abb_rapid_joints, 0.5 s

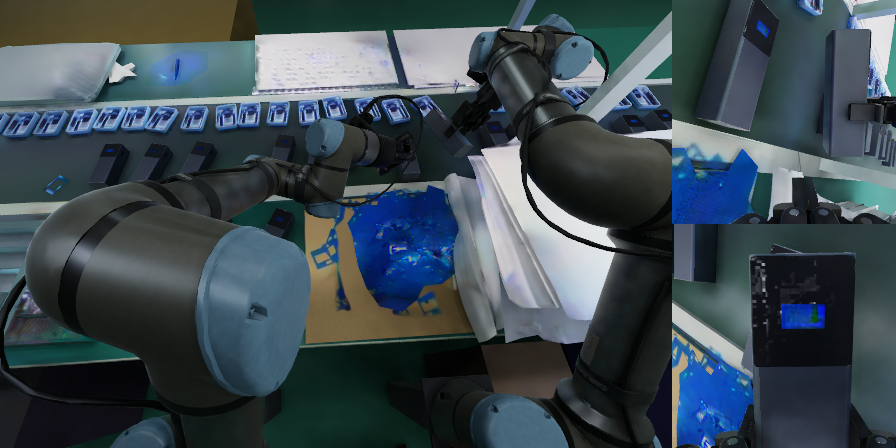R joints -98 -138 -52 -101 120 -37, 706 -396 128, -21 53 -82, 31 -76 -57, 56. L joints -110 -124 -99 -5 53 -58, 602 -239 166, 33 -75 -57, 23 -53 82, 1. Camera 112 -14 746, 46 -3 -89, -6 -100 0
T_ROB_R: MoveAbsJ [-98.3,-137.9,-51.8,-101.2,119.9,-36.7], vmax, fine, tool0;
T_ROB_R: g_MoveTo 56.1;
T_ROB_L: MoveAbsJ [-109.7,-123.6,-98.7,-5.2,52.7,-57.7], vmax, fine, tool0;
T_ROB_L: g_MoveTo 1.4;

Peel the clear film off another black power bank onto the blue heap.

T_ROB_R: g_MoveTo 16.3;
T_ROB_L: MoveAbsJ [-111.4,-115.8,-124.4,14.0,54.4,-60.0], vmax, fine, tool0;
T_ROB_L: g_MoveTo 0.2;
